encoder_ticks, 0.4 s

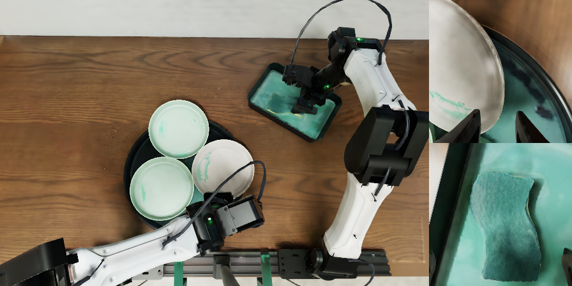R joints -6 132 113 -68 -20 -77, 464 -234 88, 7 33 -94, 96 -27 -2, 91. L joints -69 82 45 -36 -16 22, 149 -2 81, 37 -16 -91, -93 -6 -37, 26. Camera 63 32 788, 34 -2 -94, 0 -100 2
1982,3548,3335,1271,1823,1171,91,1259,2986,2564,1643,1861,2299,26

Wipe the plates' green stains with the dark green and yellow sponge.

1984,3553,3335,1274,1823,1168,91,1259,2986,2561,1646,1862,2303,26
